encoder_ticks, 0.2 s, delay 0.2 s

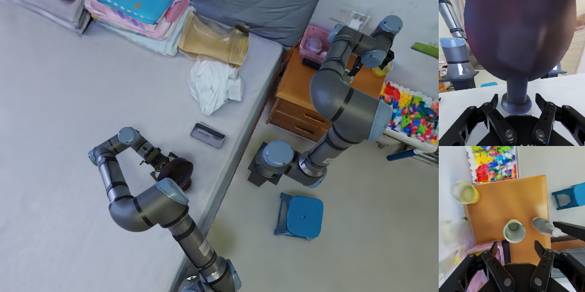R joints -178 -105 -99 -67 90 92, -113 -914 161, 0 0 -100, 0 100 0, 87. L joints -115 -149 -61 -140 75 177, 341 -40 54, -97 16 -18, 17 99 0, 88. Camera 71 23 1341, 14 -22 -97, -86 -52 0
23,858,926,1290,3072,3094,87,740,357,1358,457,2901,4061,88

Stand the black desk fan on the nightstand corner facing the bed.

23,858,926,1290,3072,3094,88,751,353,1418,446,2910,4051,88
